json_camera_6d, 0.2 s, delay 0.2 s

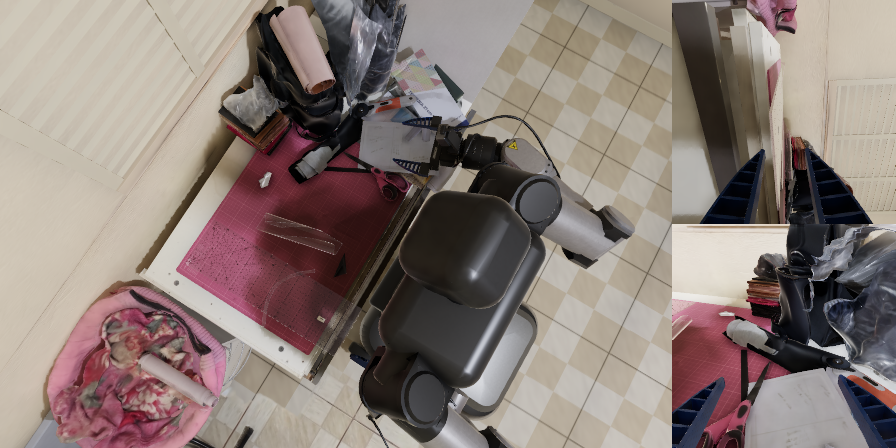R 180 -220 1134, -93 -21 30, 26 -95 16, 102. L 53 362 1140, -87 -48 9, 0 -17 -99, 36. Camera 1205, 0 -17 -99
{"right": {"position": [0.180, -0.220, 1.134], "rotation": [-0.254, -0.229, -0.940, 0.263, -0.951, 0.161], "gripper": 0.102}, "left": {"position": [0.053, 0.362, 1.140], "rotation": [-0.487, 0.861, -0.147, -0.005, -0.171, -0.985], "gripper": 0.036}}

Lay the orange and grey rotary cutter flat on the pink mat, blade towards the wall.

{"right": {"position": [0.179, -0.229, 1.137], "rotation": [-0.368, -0.047, -0.929, 0.169, -0.986, -0.017], "gripper": 0.102}, "left": {"position": [0.053, 0.363, 1.139], "rotation": [-0.486, 0.862, -0.148, -0.005, -0.172, -0.985], "gripper": 0.037}}
